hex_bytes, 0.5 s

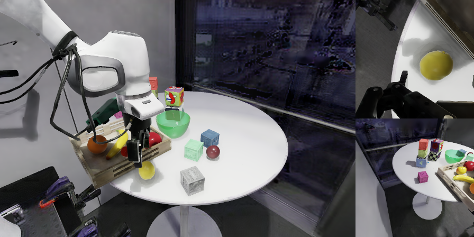R -111 372 437, 0 100 -1, 8 1 100, 88. Camera 459, 0 48 88, 100 1 0

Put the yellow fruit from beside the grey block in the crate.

804802802800800800002
